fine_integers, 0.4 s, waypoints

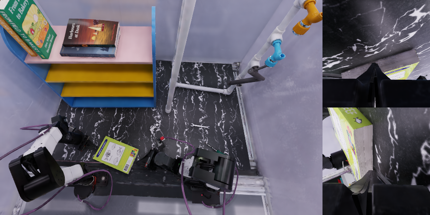R 83 59 18, 29 82 -49, -17 -46 -87, 0. L 156 301 23, 10 -36 -93, 85 -45 27, 0. Camera -28 -41 903, 44 0 -90, 4 -100 2
8345,5908,1785,-20602,3572,-2056,0,15606,30092,2349,24020,13803,-1310,0

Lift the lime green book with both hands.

8861,6676,1126,-20774,3458,-1892,0,15197,29334,2004,23757,14084,-1603,0
